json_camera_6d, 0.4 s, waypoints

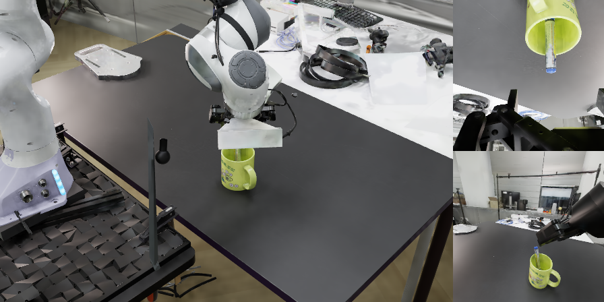R 36 -68 1302, -1 24 97, -100 4 -2, 88. Camera 907, 0 -81 -59
{"arm": {"position": [0.036, -0.068, 1.302], "rotation": [0.043, 0.970, -0.238, -0.999, 0.040, -0.015], "gripper": 0.088}}

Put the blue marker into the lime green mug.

{"arm": {"position": [0.031, -0.070, 1.296], "rotation": [0.034, 0.971, -0.238, -0.999, 0.026, -0.039], "gripper": 0.089}}
